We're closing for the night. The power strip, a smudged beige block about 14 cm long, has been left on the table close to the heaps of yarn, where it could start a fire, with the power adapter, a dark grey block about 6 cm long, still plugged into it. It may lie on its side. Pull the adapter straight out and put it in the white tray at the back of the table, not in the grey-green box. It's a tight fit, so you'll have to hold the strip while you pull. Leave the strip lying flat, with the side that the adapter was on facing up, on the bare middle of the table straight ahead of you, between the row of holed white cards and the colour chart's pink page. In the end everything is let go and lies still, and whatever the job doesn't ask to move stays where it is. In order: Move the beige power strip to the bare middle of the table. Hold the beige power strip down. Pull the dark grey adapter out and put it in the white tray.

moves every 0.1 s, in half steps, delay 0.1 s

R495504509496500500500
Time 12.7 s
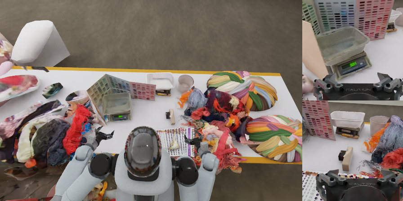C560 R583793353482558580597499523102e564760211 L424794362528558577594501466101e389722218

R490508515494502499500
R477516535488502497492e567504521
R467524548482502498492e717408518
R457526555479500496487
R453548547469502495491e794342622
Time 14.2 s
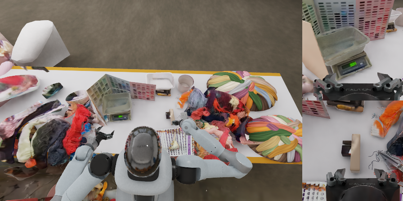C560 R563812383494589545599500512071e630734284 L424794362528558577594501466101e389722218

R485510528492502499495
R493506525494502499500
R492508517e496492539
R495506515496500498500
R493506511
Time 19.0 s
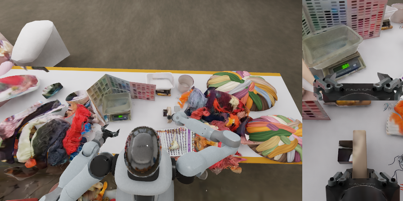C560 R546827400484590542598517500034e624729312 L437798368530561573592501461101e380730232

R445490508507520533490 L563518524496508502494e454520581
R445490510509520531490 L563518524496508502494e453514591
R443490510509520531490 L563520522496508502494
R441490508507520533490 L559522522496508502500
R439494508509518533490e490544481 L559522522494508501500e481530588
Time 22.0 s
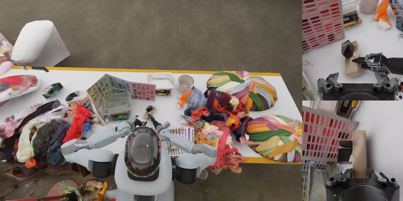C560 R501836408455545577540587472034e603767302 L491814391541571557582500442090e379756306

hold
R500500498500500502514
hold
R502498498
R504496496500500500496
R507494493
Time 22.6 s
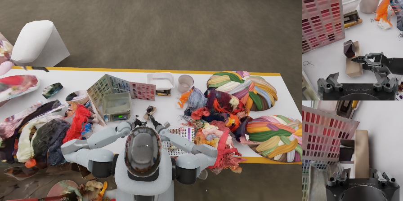C560 R501835408454545577540588473045e604767302 L491814391541571557582500442090e379756306

R511494491
R513494489500500500510
R513492489500500500512
R515492488500502500514
R515490486500502500508
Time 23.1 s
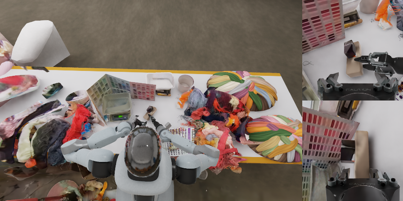C560 R503834405455545577540588473052e607765300 L491814391541571557582500442090e379756306

R518488482500500500506
R522484480
R520486482
R514488484
R511492489
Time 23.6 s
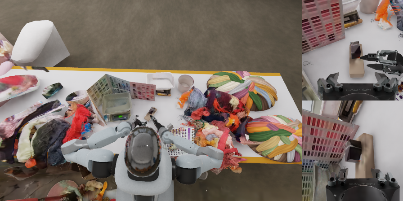C560 R507831401454545577540588473057e610762297 L491814391541571557582500442090e379756306

R509494491
R511496491
R511496493
R511494493
R511494491e506498483
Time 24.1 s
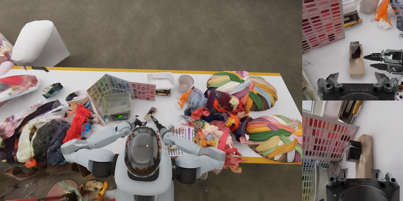C560 R508829399454545577540588473057e612761295 L491814391541571557582500442090e379756306

R509496493e504500483
R506500495
R504500500
R504502498
R504502498
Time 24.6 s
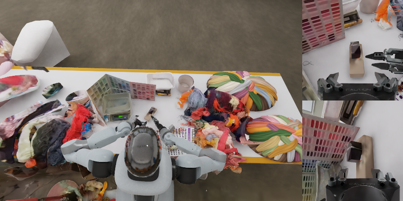C560 R509829399455545577540588473057e613760293 L491814391541571557582500442090e379756306

hold
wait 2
R502498502502498498500 L500502502
R502498504504494496500 L502506504
R505494510507486489500 L509514509e503488528
R507492513508482483500 L513518513e504486536
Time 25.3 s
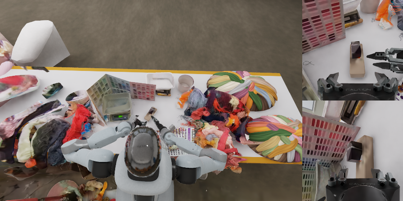C560 R509828399452544576544587477057e614758294 L492815392541571557582499442090e380756307

R514488521512478479500 L510526517
R512486519514472478500 L514532519
R516488522514472476506 L518532522
R514488523514474476506 L517532524e518500536
R512486523516474476506 L517532524500500502500e518496540
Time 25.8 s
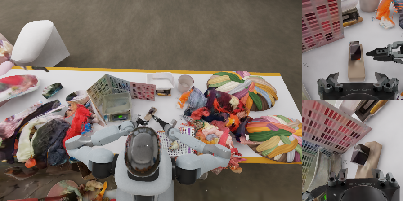C560 R512825403444546568563577500062e618751299 L496822397541571557582499442090e383757314

R514486523516472476500 L514532523
R514486523514472476500 L516534520
R516486522514472476500e505484514 L516532522
R512488519516472476505e503486512 L516532522
R514490521516474476505 L516532522e521500532
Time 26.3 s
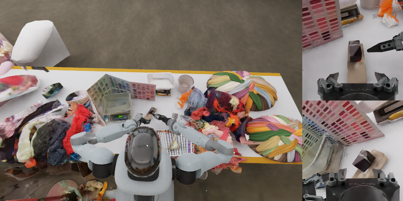C560 R514822407437551559575560528065e620745304 L500830402540571558582500442090e389759320

R510492515514474476506 L515532525e522498534
R509494513514474476500 L514532523500498502500
R507494509514472476500 L516534520
R507494509514476478500 L514528519
R505496510509484487500 L505522514
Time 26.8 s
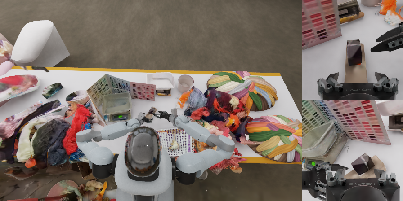C560 R516820409435557550575539553071e620741309 L504837408539571558582501443090e394760326

R503498506507484487500 L505516512e510494517
R503498506508482485505 L507514511e508492519
R499494508509482487505e495498511 L507514509
R498498504505490491500e496504504 L506510503
R501496508509486489500 L504506504
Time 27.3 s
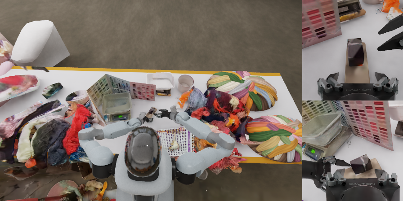C560 R517820410435561545571528564075e620738312 L505840410539571558582501443090e397760328

R500498504512476481500 L504506504
R501492510514472476500 L504504504
R501492510514472478500
R501494510512476481505 L502500500500502500460
R503496508510480481505 L502500500500502500460e497490510
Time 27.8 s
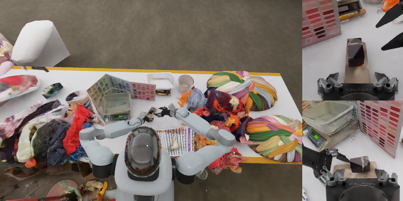C560 R518820411438569538558507581076e619735317 L506841411540571558582501443080e398760329

R499496506509484487505 L500500500500500500460e497490510
R496496504505490493500 L496502500500500500477
L498502498500500500483
L498502498500500500483
L498502500500500500483
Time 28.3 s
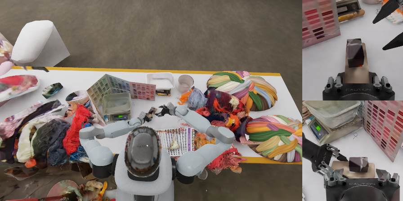C560 R518819411440571536552500586080e618733320 L506841411540571558582501443056e398760330

hold
hold
hold
hold
R490512505
R481522510
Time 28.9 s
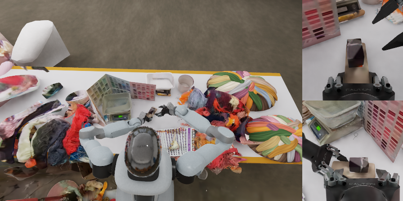C560 R517819412440571536551500586080e617734321 L506841411540571558582501443056e397759330

R473534515
R473536515500500498500
R477532512
R483526510
R489524509
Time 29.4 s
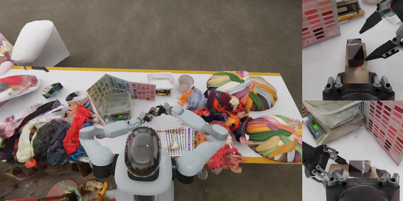C560 R511826415440572536551500586080e612738325 L506841411540571558582501443056e397759330

R493516507
R492512505
R492512505
R492512503
R494510503
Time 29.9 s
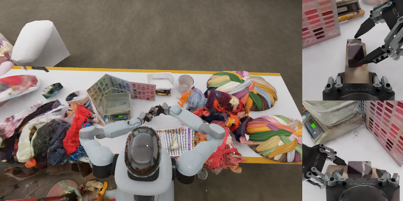C560 R508829417440572536551500586080e609740327 L506841411540571558582501443056e397759330

R494510505
R492512503
R496510502
R500506500500500500460
R500502500500500500460
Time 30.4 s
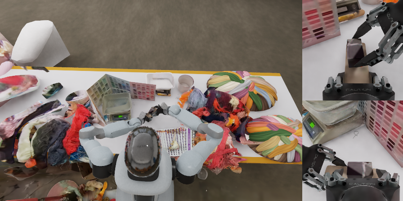C560 R507831418440572536551499586071e608741328 L506841411540571558582501443056e397759330

R500502498500500500470
R500502500500500500483
R500502500500500500483
R500502500500500500483
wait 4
R502496500
R502492500
R500482500
R500472500
R500464500
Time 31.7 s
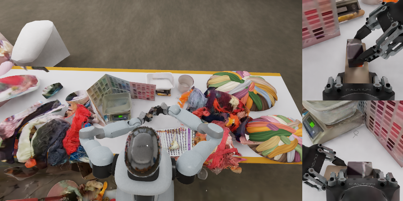C560 R508830417441573536551499586059e608740328 L507841411541571558582500442056e397759330

R496456502 L494502503
R490450503 L490504503
R494460503 L494500503
R500472502 L496500502
R500476504 L496500502
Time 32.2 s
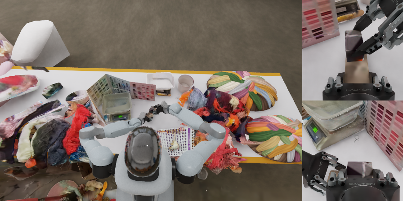C560 R507823417440572535551500586059e610737328 L507841411541571558582500442056e398759330

R500484502 L496500502
R500488502 L496500502
R500492504
R500492504
R500492504
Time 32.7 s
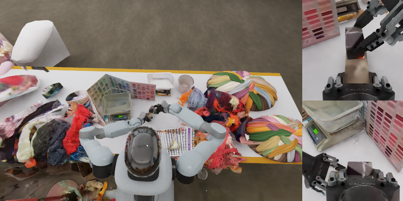C560 R507822417440572536551499586059e611737328 L507841411540571558582501443056e398759330

R500494502
hold
hold
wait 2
R511496505500504500490 L500500500500500500528
R519490508500506500490 L500500500500500500528
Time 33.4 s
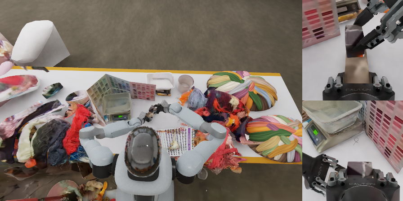C560 R508820418441572536552500585059e612736327 L505841411539571558582501443067e397759330

R540480518498514498490 L502498498500500498523
R553472527498522498490 L510494495500500498507
R537476522502514500490 L510494497
R534478517500514500490 L508488495
R546476519498520500490 L501484492
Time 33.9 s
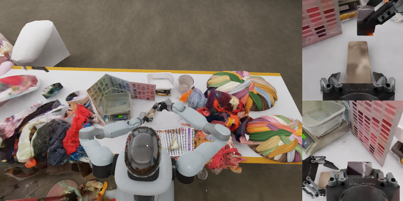C560 R517815422446573543563501578059e615734324 L506841411539571558582501443082e396759330

R559468528500522498490e521476486 L495482490
R557470526498522498490e519472490 L486474483
R557468528500522498490 L485462475
R559470528500524498490 L485458471e467474491
R555468530498524500490 L484452463e465472488
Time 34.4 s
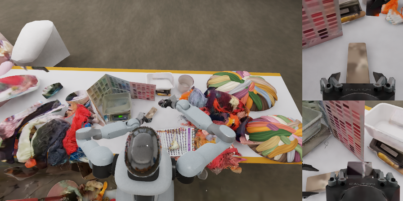C560 R534807430459574553579501561059e619729321 L502833405539571558583501444082e391755327

R550468533500522500490 L481444456
R550468537500522498490e505472506 L483442452
R539470542498524498490e496472521 L487444451
R530470553500524498490 L485446449
R518474554500524498490 L484446447
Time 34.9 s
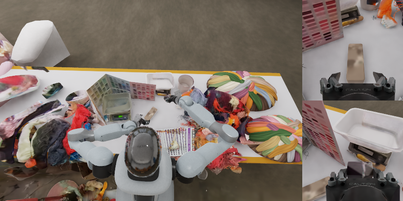C560 R544800440470575559590501544059e619725323 L497821395539571558583501444082e383749323

R508476561500524498490 L487450451
R499476568500524500490e462484556 L491458457
R495478569500522500490e458476559 L492462463
R497482573500520496490 L493472473e483474496
R494490575498520498490 L496480480e488476501
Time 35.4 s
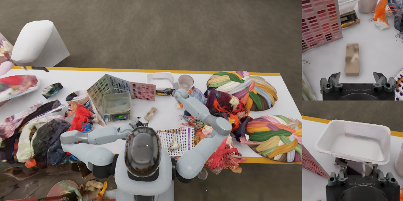C560 R545794456483576563597501525059e610723335 L494812385539571558582501443082e377745318

R491494571498518498490 L497486486
R496500573500518498490e441482554 L499492490
R494508575500516500490e435478555 L500496498
R497510571500514496490
R501524564500512498490
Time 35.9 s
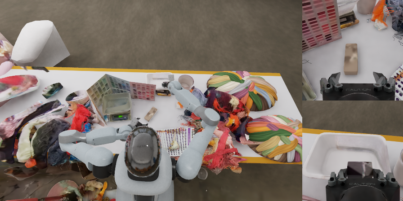C560 R541795473492577564599501511059e594722348 L494810384540571558582501443082e376742319

R498540561500510498490 Le497486508
R503542548500508498490 Le497484510
R502552536e442504524
R505562532e442508522
R507562527500504496490
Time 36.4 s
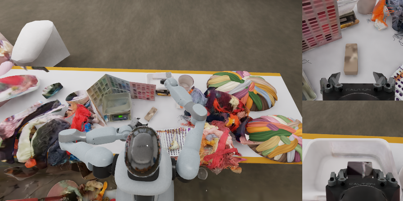C560 R539805485495577564600501507059e579724355 L494810384539571558582501443082e376741320

R508538517
R505534512
R503532514
R501536510
R503530508 Le499488508
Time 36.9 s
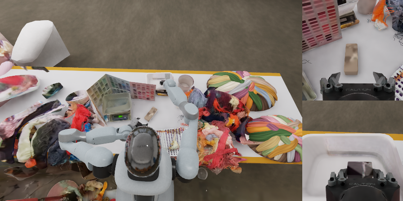C560 R539815489496577564600500506059e569728357 L493810384539571558582501443082e376740320

R505522508 Le499486508
R505518506
R502516504
R500516504
R500514504
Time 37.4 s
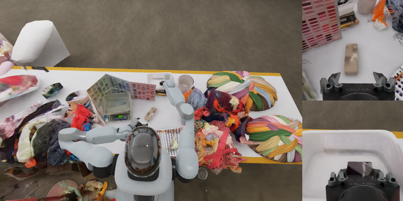C560 R540818490496577564600500505059e564730358 L493810384539571558582501443082e376739321

R500514504
R502512504
R500508500
R502504500
hold
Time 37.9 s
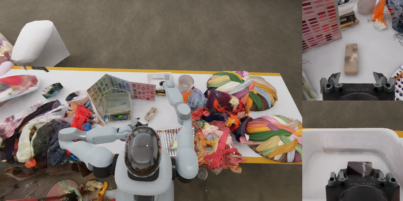C560 R539820490496577564600500505059e560731358 L493810384539571558582501443082e376739321

hold
hold
hold
hold
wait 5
R498500500500500500522
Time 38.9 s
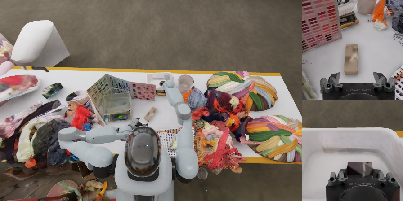C560 R540820490497577564600500505059e560731358 L493810384539571558582501443082e376739321

R498500500500500500522
R500500500500500500518
R502500500500500500506
R501490494
R501480488
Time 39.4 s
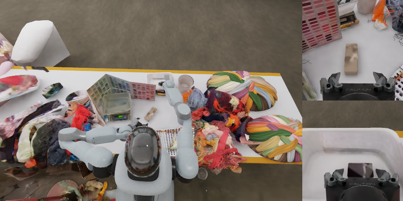C560 R540820490497577564600499505079e564730357 L493810384539571558582501443082e376739321

R500450476
R493428467
R489404457
R482394448
R485400451
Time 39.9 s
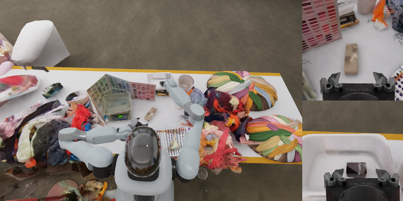C560 R542802481499577564600499504079e581723354 L493810384539571558582501443082e376739321

R486412457
R489440469e537456488
R494458481e521456494
R501480492
R504492498
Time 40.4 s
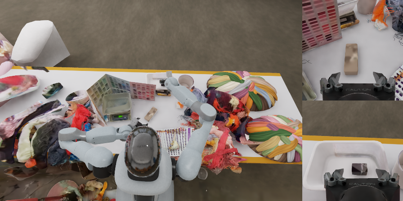C560 R540788474497577564600500506079e592715351 L493810384539571558582501443082e376739321

hold
hold
hold
hold
hold
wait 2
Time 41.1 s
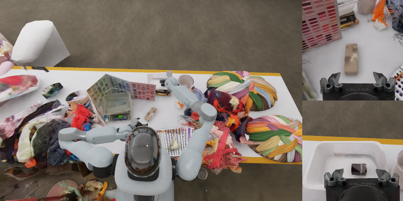C560 R540788474497577564600500505079e592714351 L493810384539571558582501443082e376739321

hold
hold
hold
hold
hold
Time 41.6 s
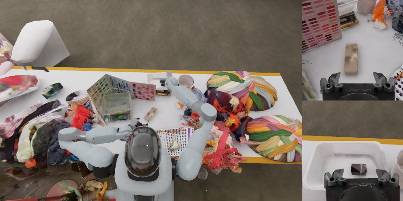C560 R540788474497577564600500505079e592714351 L493810384539571558582501443082e376739321

hold
hold
hold
hold
hold
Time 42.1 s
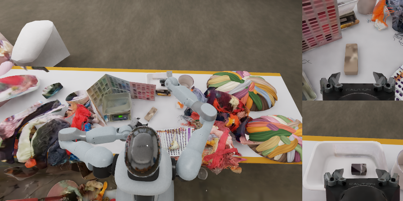C560 R540788474497577564600500505079e592714351 L493810384539571558582501443082e376739321

done
